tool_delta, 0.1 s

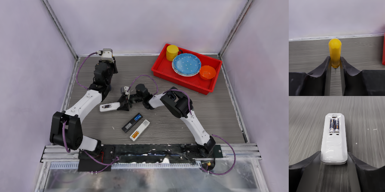R -185 922 455, -98 13 -15, -15 6 99, 48. L -195 688 623, 6 7 100, 100 1 -6, 15. Camera 953, -2 87 49, 100 2 0

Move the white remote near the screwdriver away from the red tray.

R504499506503504495486 L500500500500500500485
